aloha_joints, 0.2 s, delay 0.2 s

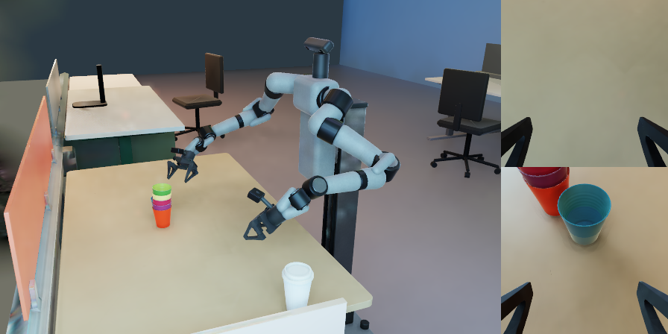R joints -3 56 -11 -94 26 14 -41, 549 -302 127, 54 53 -65, 70 -71 0, 90. L joints 43 56 45 -128 27 26 -58, 410 340 171, 53 -53 -67, -71 -71 0, 89. Torso joints 699. Base. Camera 822 1574 863, -29 -89 -34, -95 31 0
[0.754, 0.975, 0.792, -2.238, 0.468, 0.449, -1.011, 0.99, -0.059, 0.980, -0.188, -1.645, 0.456, 0.250, -0.717, 0.99, 0.699, 0.000, 0.000, 0.000]

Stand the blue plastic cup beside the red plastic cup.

done
